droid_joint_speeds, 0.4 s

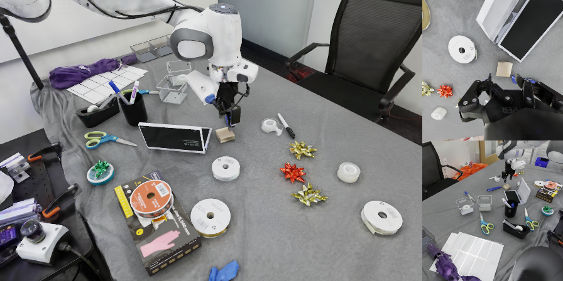R joints -155 -61 128 -88 54 122 -31, 676 -175 73, 0 0 -100, 22 97 0, 69. Camera 270 -721 611, 39 63 -67, 82 -57 -6

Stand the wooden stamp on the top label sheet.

[0.01, -0.02, -0.03, 0.01, 0.03, -0.02, -0.01, 0.22]
